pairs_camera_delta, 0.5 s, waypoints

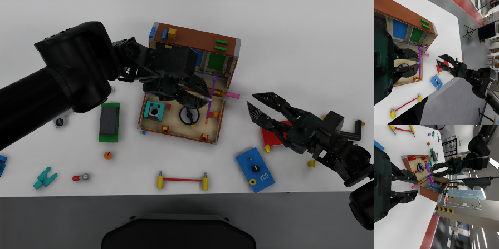R 160 -57 780, -71 -55 43, 66 -74 15, 20. L 41 -63 768, 67 26 70, -20 97 -17, 11. Camera 843, 2 -17 -98

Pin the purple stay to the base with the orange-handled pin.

R: position x=+0 y=+0 z=+1 rotation rx=+0.1 ry=-0.1 rz=+0.0 grip=+1 | L: position x=+14 y=-9 z=+15 rotation rx=+0.0 ry=+0.4 rz=+0.0 grip=-11
